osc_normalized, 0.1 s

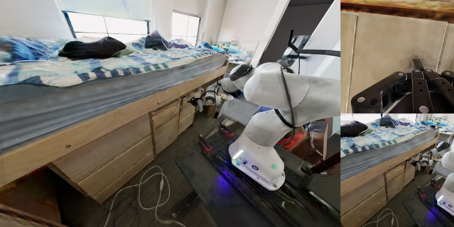R 729 -293 -504, 84 40 -36, 27 25 93, 0. Camera -48 488 111, 66 -46 -59, -54 -84 4

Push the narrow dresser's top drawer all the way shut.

[0.018, 0.006, -0.001, -0.001, 0.004, -0.005, 1.00]
